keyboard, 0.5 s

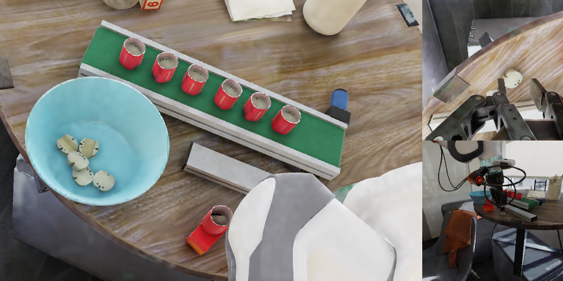R 327 668 221, 3 98 18, -92 -5 39, 36. Camera 711, 28 85 45, 95 -31 0

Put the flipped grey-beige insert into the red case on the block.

> f6 k1 e1 l1 x1
